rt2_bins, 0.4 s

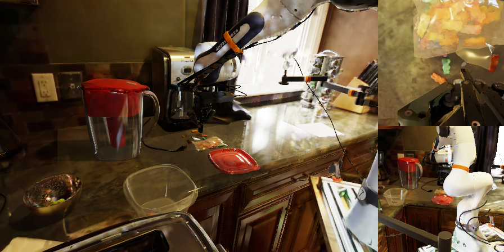R 569 -214 50, 0 0 -100, 68 73 0, 0. Camera 345 594 409, 30 -88 -38, -94 -34 4

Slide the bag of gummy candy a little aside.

0 128 127 114 128 128 128 255
